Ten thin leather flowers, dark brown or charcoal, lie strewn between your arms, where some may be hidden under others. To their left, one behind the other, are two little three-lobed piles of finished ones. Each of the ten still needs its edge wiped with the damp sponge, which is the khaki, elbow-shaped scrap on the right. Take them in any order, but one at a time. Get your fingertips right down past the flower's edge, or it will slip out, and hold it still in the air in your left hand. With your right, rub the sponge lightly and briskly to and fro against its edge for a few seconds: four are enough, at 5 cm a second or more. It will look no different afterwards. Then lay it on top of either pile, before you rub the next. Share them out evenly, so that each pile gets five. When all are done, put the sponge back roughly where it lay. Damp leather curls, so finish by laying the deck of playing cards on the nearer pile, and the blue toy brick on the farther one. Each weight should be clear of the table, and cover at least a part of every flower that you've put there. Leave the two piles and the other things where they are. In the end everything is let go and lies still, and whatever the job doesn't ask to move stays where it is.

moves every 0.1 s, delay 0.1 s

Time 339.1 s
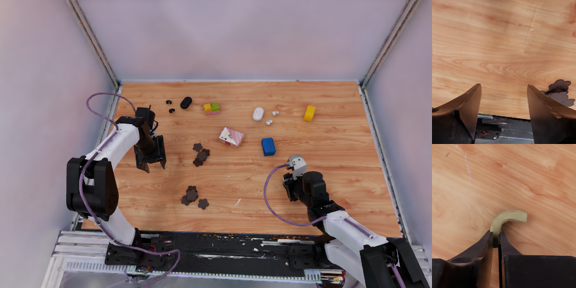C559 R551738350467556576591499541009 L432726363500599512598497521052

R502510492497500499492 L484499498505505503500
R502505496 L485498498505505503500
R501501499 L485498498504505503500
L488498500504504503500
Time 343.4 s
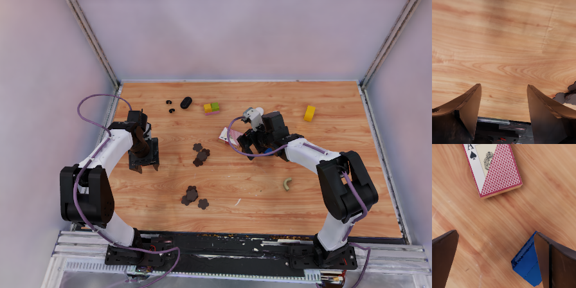C559 R520727389448565554570497571090 L427726362498598517599500514052

R463504520496484499500
R467505515496485499500
R471504510496487499500
R478504503496489500500
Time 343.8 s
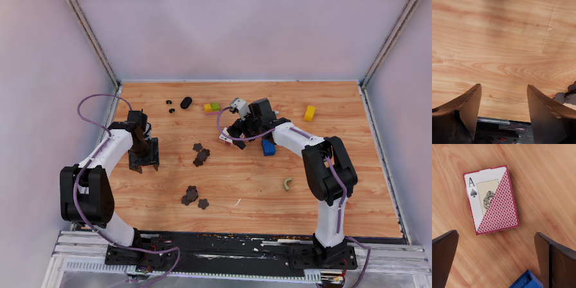C559 R511727399443567548562497578090 L427726362498598517599500514052

R481506500496489500500
R483507498496490500500
R482508500496490500500
R483507499496490500500
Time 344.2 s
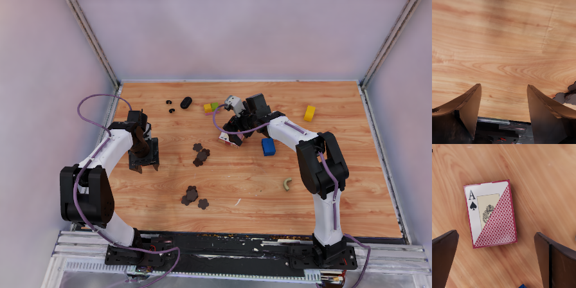C559 R507728402441568543557497582090 L427726362498598517599500514052

R484506498496491500500
R485506497497491501500
R485506497497491501500
R485506496497491501500
